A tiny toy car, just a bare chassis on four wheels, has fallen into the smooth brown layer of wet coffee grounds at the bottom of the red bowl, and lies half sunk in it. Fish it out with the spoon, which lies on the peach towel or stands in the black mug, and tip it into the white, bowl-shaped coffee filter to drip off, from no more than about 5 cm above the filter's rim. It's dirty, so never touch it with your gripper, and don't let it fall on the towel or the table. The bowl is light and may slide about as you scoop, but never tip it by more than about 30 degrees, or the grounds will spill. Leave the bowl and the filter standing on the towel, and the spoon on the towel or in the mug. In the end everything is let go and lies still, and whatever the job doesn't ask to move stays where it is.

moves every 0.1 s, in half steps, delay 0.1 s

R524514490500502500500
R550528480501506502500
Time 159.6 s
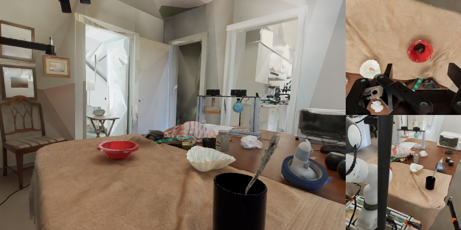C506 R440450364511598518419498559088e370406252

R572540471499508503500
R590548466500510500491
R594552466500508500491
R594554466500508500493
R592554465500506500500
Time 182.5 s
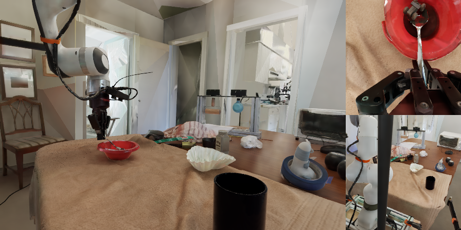C506 R432542423511598485489486402013e418406337

hold
hold
hold
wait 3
R503500503503502497490
R506502504507504495490
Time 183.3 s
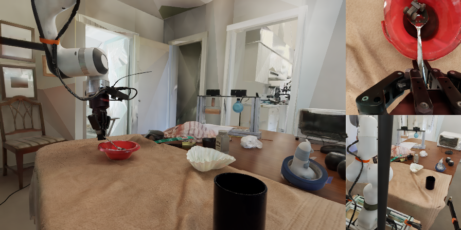C506 R432542422513598485488486402013e417406337

R509502505508504493490
R508504503509504490490
R506502500510506487490
R504502500512506487490
R503500497515506483490
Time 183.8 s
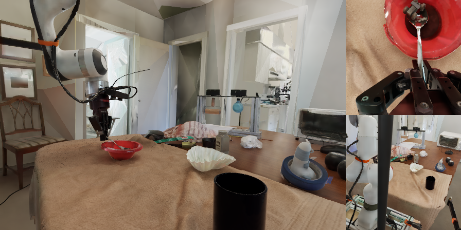C506 R434543424518598490485492401013e416406337

R503500497514506481490
R501498493515506479490
R500498494515506479490
R499498492515504479490
R498498490514502477490
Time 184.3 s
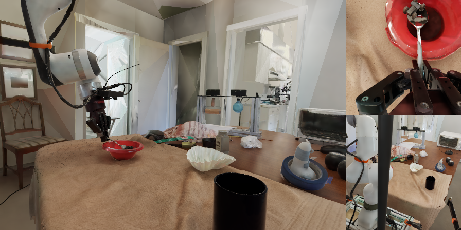C506 R435544425530595498482504402013e413405337

R498500486512500476490
R498500484509496475490
R495500483506494476490
R494500481505492474490
R495496478505490474490
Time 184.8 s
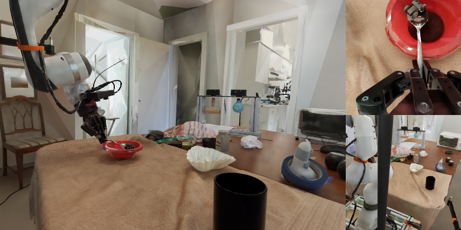C506 R434545424544589506487513402013e409405337

R498492475506488472490
R499486470504488473490
R499482470505490474490
R502478473504494479490
R504476477503494481490
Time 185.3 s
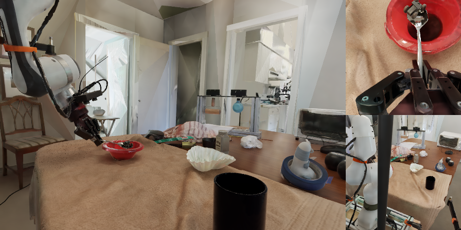C506 R431546421556582515499518402013e404404336

R506476478501496482490
R506474478501494482490
R504476479502496484490
R506478483503498486490
R508480488502500488490
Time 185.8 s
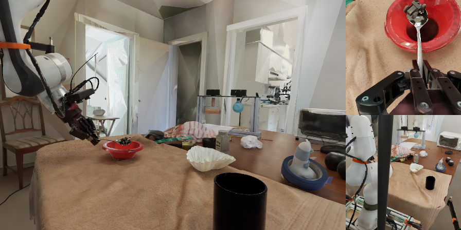C506 R429544418560578518504520402013e403403334

R512482493501502491490
R513484495500502494490
R516486496500502494490
R513486495500502494490
R511488496500502494490
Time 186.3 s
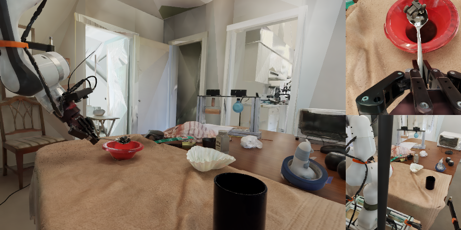C506 R430543418562577519505520402013e402402333

R506492498
R502496499
hold
hold
hold
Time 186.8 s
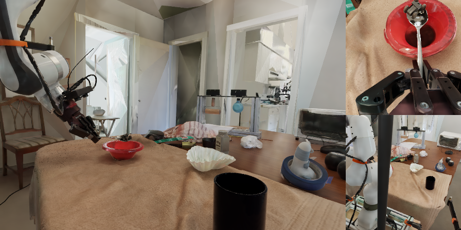C506 R431542417564575518505520402013e402402332

hold
R516492498503502497490
R535484497505506491490
R555478493506508489490
R568474492506510489490
R582478489505512491490
R591480485504514494490
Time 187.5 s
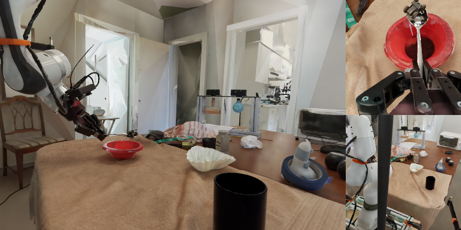C506 R440538416569570518502523403013e403401332

R570488487502510499490
R574490485500510500490
R576492486501510502490
R571494489501510502490
R580496489500510504490
